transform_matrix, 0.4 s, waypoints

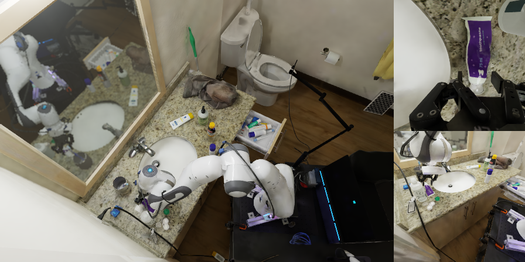R -27 716 37, -18 26 -95, -85 44 28, 56. Camera -328 379 1484, 46 3 -89, 6 -100 -1
matrix: -0.490 -0.854 -0.176 -0.027 -0.860 0.440 0.259 0.716 -0.144 0.278 -0.950 0.037; gripper: 0.056

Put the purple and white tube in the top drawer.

matrix: -0.494 -0.853 -0.168 -0.027 -0.855 0.440 0.276 0.734 -0.161 0.280 -0.946 0.023
